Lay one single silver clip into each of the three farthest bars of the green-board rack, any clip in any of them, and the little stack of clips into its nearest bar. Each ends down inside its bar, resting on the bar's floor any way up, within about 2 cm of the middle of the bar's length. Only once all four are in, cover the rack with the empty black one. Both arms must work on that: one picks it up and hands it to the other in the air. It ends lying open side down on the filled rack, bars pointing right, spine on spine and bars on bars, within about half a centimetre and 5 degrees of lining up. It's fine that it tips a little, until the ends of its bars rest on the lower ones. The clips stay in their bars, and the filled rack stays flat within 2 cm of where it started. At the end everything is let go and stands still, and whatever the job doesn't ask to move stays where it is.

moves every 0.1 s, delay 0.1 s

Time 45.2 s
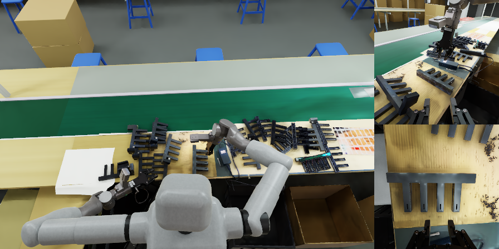C557 R525808402478598500501500600029e595725346 L453786360582516556558487419033e367717278

done
